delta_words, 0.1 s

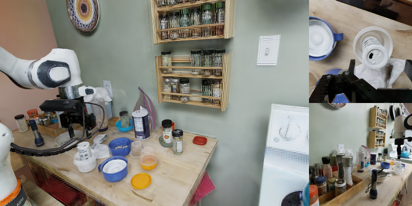R -333 367 656, -1 100 -6, -97 0 26, 75. Camera 516, -3 35 94, 100 8 0

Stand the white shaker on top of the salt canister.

R right 4 down 2 tipaway 0 open 1
